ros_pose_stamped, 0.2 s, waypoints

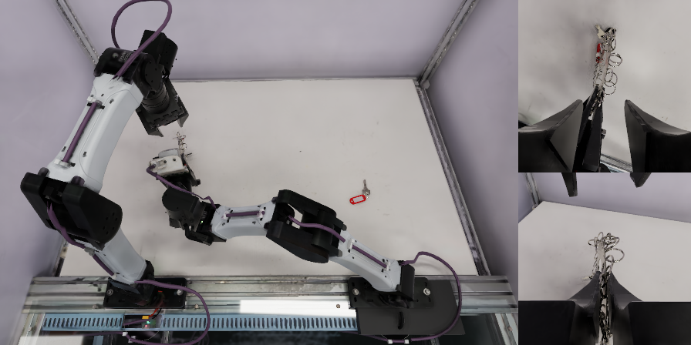R 317 226 156, 98 18 7, 18 -98 8, 7. L 351 239 248, 40 18 -90, 51 -86 5, 46. Camera -122 9 848, 49 1 -87, 0 -100 -1
right_pose: {position: {x: 0.3173, y: 0.2261, z: 0.1562}, orientation: {x: -0.678, y: -0.089, z: -0.729, w: 0.040}}
right_gripper: {position: 0.0065}
left_pose: {position: {x: 0.3508, y: 0.2385, z: 0.2476}, orientation: {x: -0.939, y: -0.260, z: -0.222, w: 0.036}}
left_gripper: {position: 0.0464}

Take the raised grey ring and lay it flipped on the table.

right_pose: {position: {x: 0.3149, y: 0.2260, z: 0.1608}, orientation: {x: -0.679, y: -0.081, z: -0.728, w: 0.049}}
right_gripper: {position: 0.0000}
left_pose: {position: {x: 0.3351, y: 0.2424, z: 0.2640}, orientation: {x: -0.940, y: -0.239, z: -0.243, w: 0.029}}
left_gripper: {position: 0.0460}
